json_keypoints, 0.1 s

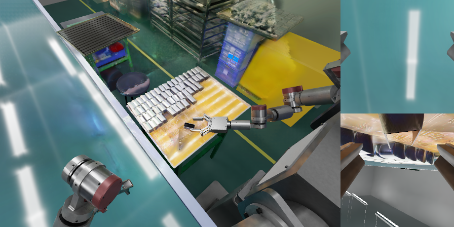R 426 -50 49, 76 52 -40, -59 80 -9, 65. L 311 476 159, -1 3 -100, -2 -100 -3, 83. Camera 101 379 865, 46 -37 -80, -63 -78 0
{"right": {"points": [335.0, -111.6, 96.7, 451.0, -83.5, 52.6, 400.9, -15.9, 44.8]}, "left": {"points": [312.3, 472.2, 278.9, 310.1, 424.7, 157.4, 311.8, 527.1, 160.5]}}

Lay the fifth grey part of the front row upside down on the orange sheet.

{"right": {"points": [327.9, -115.6, 107.4, 444.4, -89.0, 63.0, 393.7, -20.1, 54.6]}}
